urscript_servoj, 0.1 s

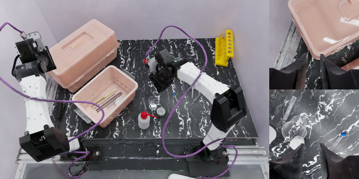R joints 33 98 83 -53 -7 -9, 299 -91 135, 23 30 -93, 70 -71 -5, 28. L joints 20 74 82 -45 1 -1, 336 426 297, 76 27 -59, 34 -94 1, 26. Camera -176 11 941, 50 3 -86, 1 -100 -3
servoj([0.5786, 1.7178, 1.4418, -0.9215, -0.1256, -0.1610]) # right
rq_move(177) # right
servoj([0.3541, 1.2938, 1.4396, -0.7841, 0.0101, -0.0113]) # left
rq_move(183) # left

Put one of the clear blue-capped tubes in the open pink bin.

servoj([0.5124, 1.6126, 1.2702, -0.8005, -0.0594, -0.0525]) # right
rq_move(174) # right
